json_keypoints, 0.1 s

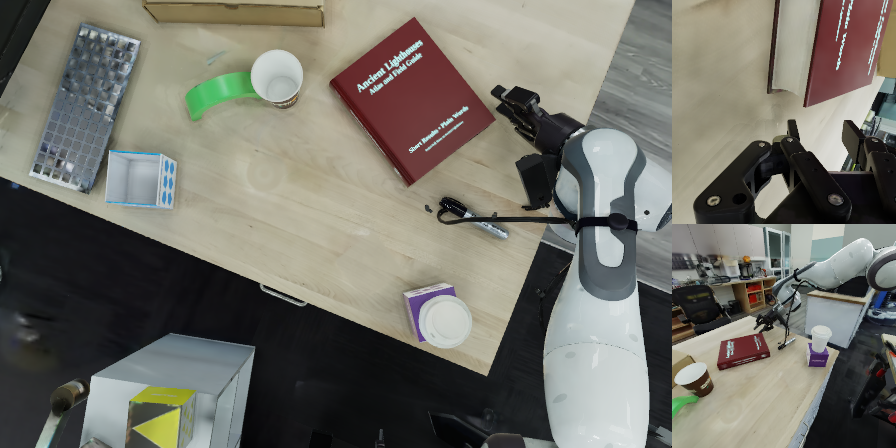R 869 80 45, 49 64 -59, 30 51 81, 44. Camera 552 320 1026, 4 1 -100, 21 -98 0
{"arm": {"points": [810.5, 2.7, 115.3, 859.8, 63.5, 18.8, 879.1, 96.2, 70.7]}}

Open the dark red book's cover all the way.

{"arm": {"points": [809.5, 3.3, 117.5, 858.5, 64.2, 20.9, 877.8, 96.9, 72.6]}}
